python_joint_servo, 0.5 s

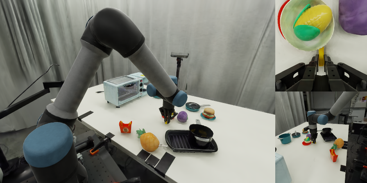R joints -188 -56 103 -137 -90 -17, 619 50 22, 0 0 -100, 16 -99 0, 11. Camera 30 -385 509, 57 74 -36, 79 -62 -1
arm.servo_j([-3.277, -0.981, 1.796, -2.387, -1.571, -0.301])
arm.gripper.move(0.011)

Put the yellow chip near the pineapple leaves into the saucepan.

arm.servo_j([-3.326, -1.065, 1.803, -2.310, -1.581, -0.445])
arm.gripper.move(0.000)
